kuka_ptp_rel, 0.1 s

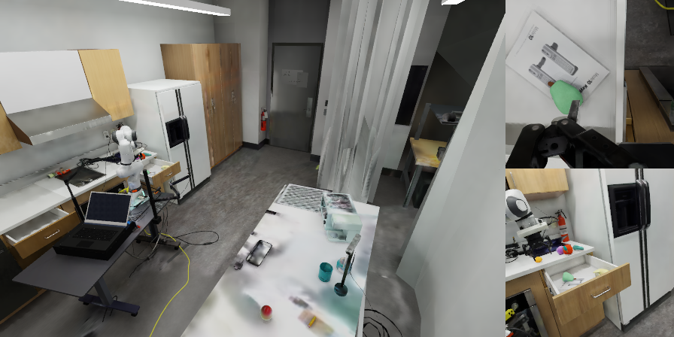R joints 67 -7 -34 -142 -17 140 -29, 246 -415 284, -4 -13 -99, 27 95 -14, 87. Camera -1600 1720 1543, 19 -86 -48, -98 -21 0

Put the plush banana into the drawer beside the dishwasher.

PTP_REL {A1 -0.49, A2 0.78, A3 -0.37, A4 0.25, A5 0.00, A6 1.00, A7 -0.69}
GRIP(87.5)
